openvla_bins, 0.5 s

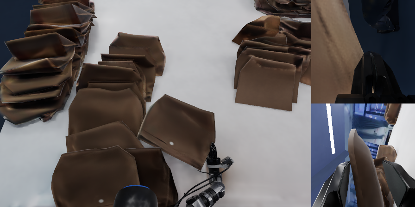R 266 194 917, -5 -99 14, 9 13 99, 43. L -323 533 867, 41 23 88, -12 97 -19, 0. Camera 1028, 2 -49 -87

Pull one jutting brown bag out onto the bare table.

128 128 128 128 128 128 42 127 122 128 128 128 128 0
